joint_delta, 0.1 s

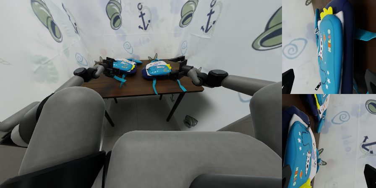R joints -32 80 -37 -133 -22 0 -1, 543 -120 176, 76 62 -20, 15 13 98, 89. L joints -15 59 -3 -107 -28 -18 -30, 643 266 117, 81 -43 -40, -36 19 -91, 89. Torso joints 442. Base. Camera 62 62 426, 69 0 -72, 1 -100 0

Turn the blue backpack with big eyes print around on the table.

L500500500500500500500501 B505502499
